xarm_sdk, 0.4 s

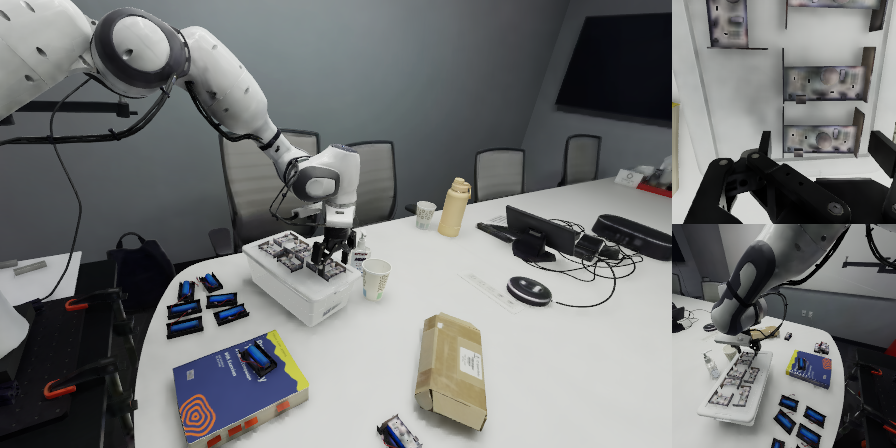R 703 42 137, -2 -1 -100, 96 27 -2, 88. Camera 293 -611 664, 47 76 -45, 87 -49 8
arm.set_servo_cartesian([702.8, 41.6, 137.3, -179.0, 0.5, 105.7])
arm.set_gripper_position(850)

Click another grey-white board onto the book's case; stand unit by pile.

arm.set_servo_cartesian([704.0, 41.6, 135.4, -179.8, -0.5, 105.4])
